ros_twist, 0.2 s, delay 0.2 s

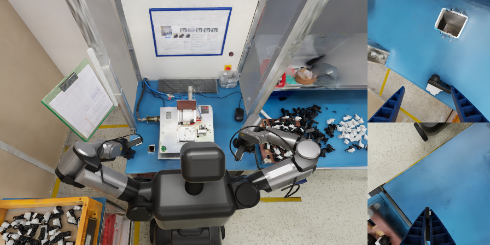R 268 -321 94, -6 -9 -99, 52 85 -11, 6. L 331 346 55, 37 -17 -91, -87 -42 -27, 68. Camera -161 46 1213, 50 -3 -87, -5 -100 0

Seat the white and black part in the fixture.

right_twist: {linear: {x: 0.000, y: 0.000, z: 0.000}, angular: {x: 0.00, y: 0.00, z: 0.00}}
right_gripper: {position: 0.000}
left_twist: {linear: {x: -0.026, y: -0.010, z: 0.005}, angular: {x: 0.64, y: 0.55, z: -0.42}}
left_gripper: {position: 0.069}
